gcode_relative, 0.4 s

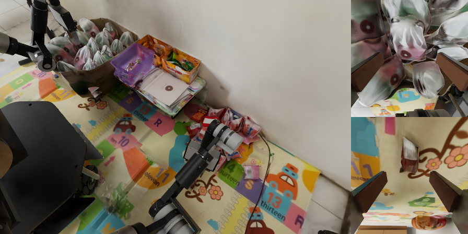R 447 -487 96, -36 -12 -93, 32 -95 0, 58. L 481 470 312, -4 -1 -100, 0 -100 1, 74. Camera 249 -546 916, 37 35 -86, 69 -72 0

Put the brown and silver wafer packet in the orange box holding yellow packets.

T1 G91 G1 X-9.1 Y-2.7 Z-24.4 A0.0 B0.0 C0.0 S58.7
